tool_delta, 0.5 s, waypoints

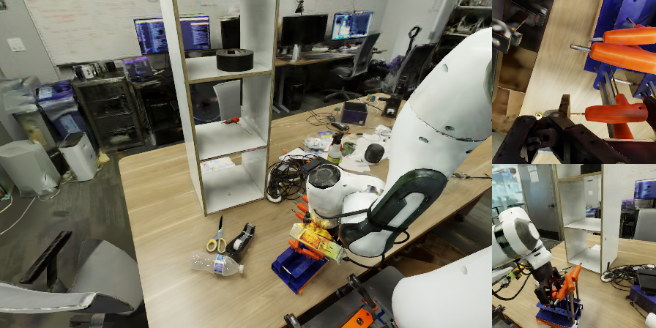R 264 656 482, 25 95 19, -76 7 64, 70. Camera 832, 0 59 81, 100 0 0

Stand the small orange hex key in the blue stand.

R497505508501500501485
